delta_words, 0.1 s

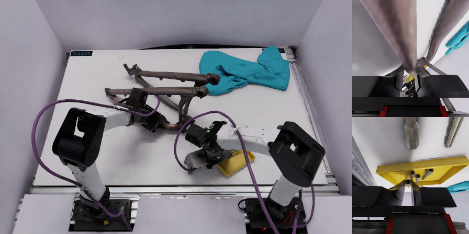R 171 916 371, 18 98 12, -41 -4 91, 17. L -67 924 511, 44 83 34, 51 -54 66, 28. Camera 953, -2 86 51, 100 2 0

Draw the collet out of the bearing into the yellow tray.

R right 11 down 13 near 10 tipnear 3 cw 1 tipright 1 close 17 L left 2 up 2 away 4 tipaway 0 close 28
